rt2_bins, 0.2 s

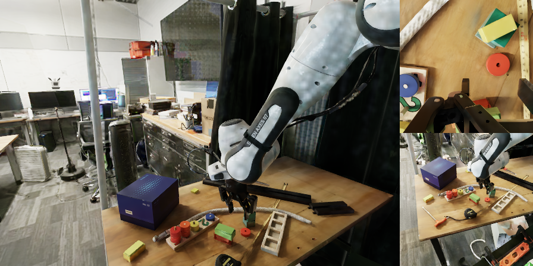R 513 -65 82, 0 -15 -99, -100 -9 2, 55. Camera 136 456 551, 71 -65 -26, -68 -73 -3

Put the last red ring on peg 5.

0 126 124 115 127 127 129 87
